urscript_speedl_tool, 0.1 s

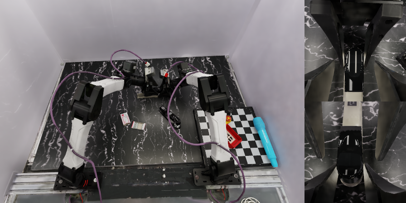R 22 813 591, -92 38 -4, -4 1 100, 36. L 6 773 592, 94 34 4, 6 -5 -100, 62. Camera 835, -2 84 55, 100 2 0

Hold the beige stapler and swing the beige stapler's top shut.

speedl(in_tool([0.000, 0.000, 0.000, 0.00, 0.00, 0.00]), a=5) # right
rq_move(255) # right
speedl(in_tool([0.029, 0.001, -0.150, 0.00, 0.00, 0.00]), a=5) # left
rq_move(84) # left
